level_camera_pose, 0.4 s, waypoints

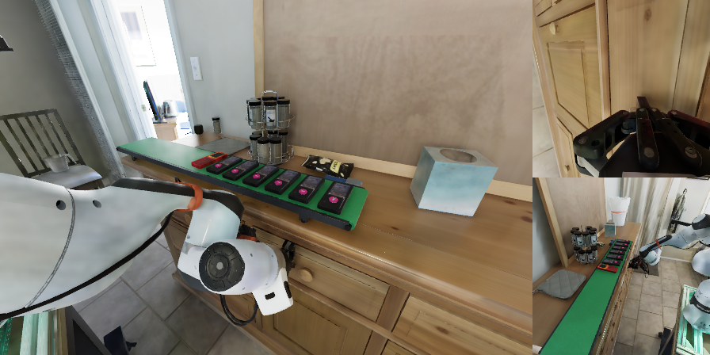R 52 504 410, 37 72 58, 40 -69 60, 0. Camera 335, -2 47 88, 100 4 0
R513626353537572558540431560000

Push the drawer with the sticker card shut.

R503623343538571559539430559040
